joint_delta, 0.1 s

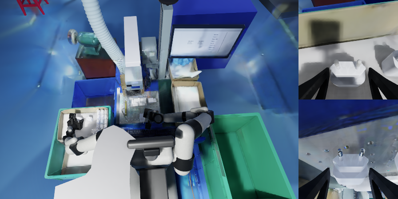R joints -49 37 -89 -114 -77 17 -75, 383 -40 25, 47 -16 -87, 31 95 0, 54. L joints -13 58 -36 -42 62 -24 -39, 409 547 -60, 80 -18 -57, -21 -98 1, 55. Camera -178 18 1226, 50 -3 -87, -7 -100 0

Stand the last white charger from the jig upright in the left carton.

R503498498504498497503489 L497555446432550497533503
